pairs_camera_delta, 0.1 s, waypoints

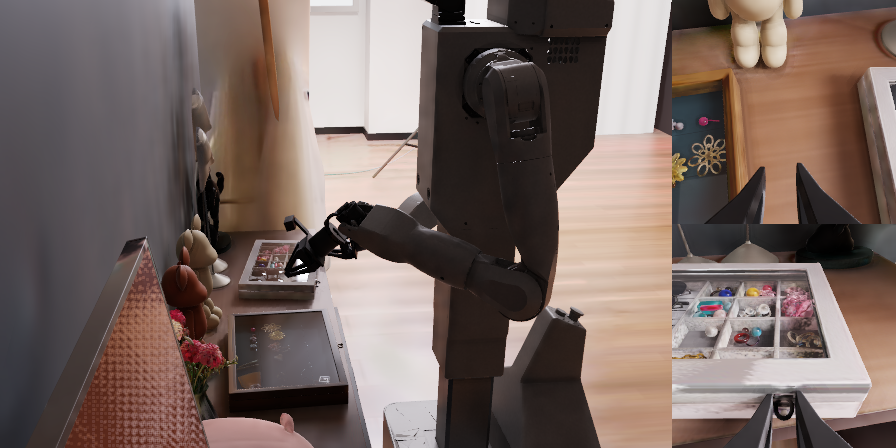R -31 77 2315, -96 24 14, 5 -34 94, 14. L -115 115 1922, -74 62 26, 4 -34 94, 19. Camera 900, 0 -94 -34

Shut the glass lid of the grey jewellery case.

R: position x=-1 y=+2 z=+2 rotation rx=+0.1 ry=+0.2 rz=-1.1 grip=-4 | L: position x=-1 y=+0 z=-1 rotation rx=-0.1 ry=-0.1 rz=-0.2 grip=-1
